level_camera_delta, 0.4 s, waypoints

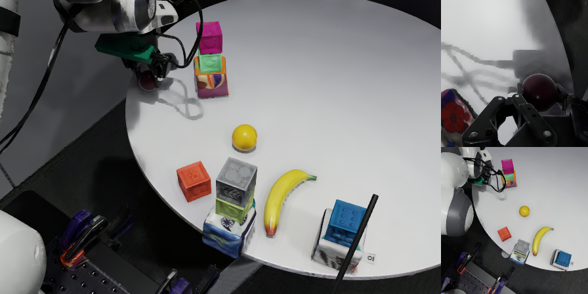R -186 732 837, 0 100 0, -93 0 37, 51. Camera 754, 0 77 64, 100 0 0

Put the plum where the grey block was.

R500439500500500500459
